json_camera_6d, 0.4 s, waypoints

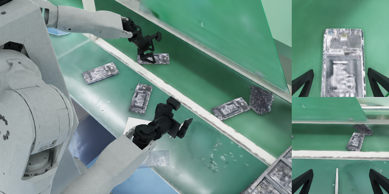R 128 63 1031, 65 -32 69, 73 53 -43, 89. L 36 -212 1423, 56 50 66, 2 78 -62, 89. Camera 997, 0 -62 -78
{"right": {"position": [0.128, 0.063, 1.031], "rotation": [0.227, -0.782, -0.581, 0.725, 0.534, -0.435], "gripper": 0.089}, "left": {"position": [0.036, -0.212, 1.423], "rotation": [0.826, -0.361, -0.433, 0.018, 0.785, -0.619], "gripper": 0.089}}

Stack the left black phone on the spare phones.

{"right": {"position": [0.128, 0.061, 1.031], "rotation": [0.227, -0.782, -0.581, 0.725, 0.534, -0.435], "gripper": 0.089}, "left": {"position": [0.036, -0.206, 1.431], "rotation": [0.832, -0.349, -0.432, 0.010, 0.787, -0.617], "gripper": 0.087}}
